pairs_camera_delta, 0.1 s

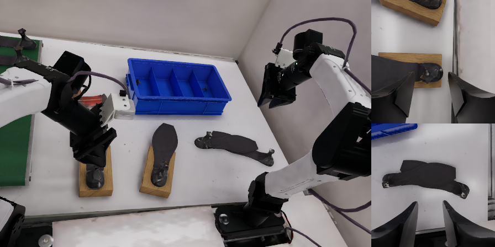R 242 -66 902, -31 22 93, 95 14 28, 36. L -191 67 688, 51 53 68, 28 64 -72, 48. Camera 715, 30 -65 -69

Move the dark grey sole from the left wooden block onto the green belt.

R: position x=+0 y=+0 z=+0 rotation rx=+0.1 ry=+0.0 rz=+0.0 grip=+1 | L: position x=-2 y=+2 z=+1 rotation rx=-0.1 ry=-0.1 rz=+0.1 grip=-1
